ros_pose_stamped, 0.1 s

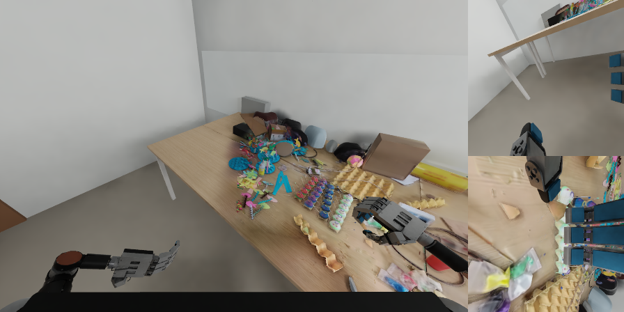R 487 -578 83, 27 0 -96, -96 2 -27, 18, tips -98 -67 135, -93 -102 130, -64 -112 122, -38 -128 118. L 457 433 -93, 88 28 -37, 28 -96 -5, 144, tips -104 36 147, -157 205 127, -127 221 126, -95 235 127. Base. Camera 123 1 729, 81 0 -58, 0 -100 0
right_pose: {position: {x: 0.4869, y: -0.5783, z: 0.0834}, orientation: {x: -0.694, y: 0.707, z: -0.098, w: 0.097}}
right_gripper: {position: 0.0182}
right_thumb: {thumb_x: -0.0984, thumb_y: -0.0670, thumb_z: 0.1349}
right_index: {index_x: -0.0928, index_y: -0.1017, index_z: 0.1296}
right_middle: {middle_x: -0.0640, middle_y: -0.1122, middle_z: 0.1215}
right_ring: {ring_x: -0.0385, ring_y: -0.1277, ring_z: 0.1180}
left_pose: {position: {x: 0.4570, y: 0.4326, z: -0.0925}, orientation: {x: -0.823, y: -0.102, z: -0.550, w: 0.100}}
left_gripper: {position: 0.1445}
left_thumb: {thumb_x: -0.1041, thumb_y: 0.0356, thumb_z: 0.1471}
left_index: {index_x: -0.1570, index_y: 0.2047, index_z: 0.1270}
left_middle: {middle_x: -0.1266, middle_y: 0.2212, middle_z: 0.1262}
left_ring: {ring_x: -0.0945, ring_y: 0.2346, ring_z: 0.1268}
base: {forward: 0.0000, left: 0.0000, turn_left: 0.000}

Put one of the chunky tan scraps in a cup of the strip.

right_pose: {position: {x: 0.4958, y: -0.5421, z: 0.0934}, orientation: {x: -0.684, y: 0.707, z: -0.119, w: 0.135}}
right_gripper: {position: 0.0175}
right_index: {index_x: -0.0927, index_y: -0.1015, index_z: 0.1295}
right_middle: {middle_x: -0.0643, middle_y: -0.1127, middle_z: 0.1219}
right_ring: {ring_x: -0.0385, ring_y: -0.1278, ring_z: 0.1181}
left_pose: {position: {x: 0.4570, y: 0.4326, z: -0.0925}, orientation: {x: -0.823, y: -0.103, z: -0.550, w: 0.100}}
left_thumb: {thumb_x: -0.1045, thumb_y: 0.0356, thumb_z: 0.1471}
